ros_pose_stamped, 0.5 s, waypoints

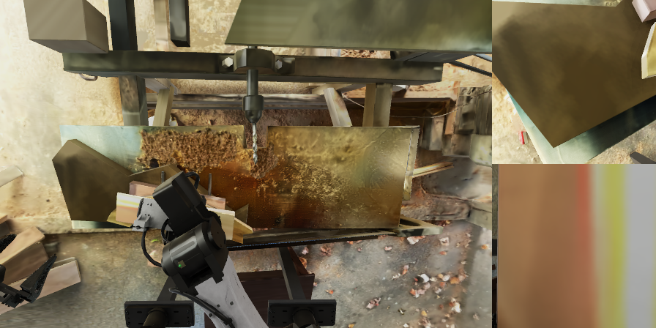R 362 119 116, -25 50 -83, 92 -16 -37, 67. L 318 410 189, 50 -30 -81, -50 -87 1, 93. Camera 579 -41 637, -17 -1 -99, 0 -100 1
right_pose: {position: {x: 0.3615, y: 0.1194, z: 0.1160}, orientation: {x: -0.759, y: -0.582, z: -0.058, w: 0.288}}
right_gripper: {position: 0.0666}
left_pose: {position: {x: 0.3184, y: 0.4098, z: 0.1893}, orientation: {x: 0.919, y: -0.245, z: 0.296, w: 0.082}}
left_gripper: {position: 0.0928}

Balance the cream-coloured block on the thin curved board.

right_pose: {position: {x: 0.3615, y: 0.1194, z: 0.1200}, orientation: {x: -0.753, y: -0.587, z: -0.060, w: 0.291}}
right_gripper: {position: 0.0940}
left_pose: {position: {x: 0.3184, y: 0.4098, z: 0.1894}, orientation: {x: 0.922, y: -0.242, z: 0.292, w: 0.081}}
left_gripper: {position: 0.0940}
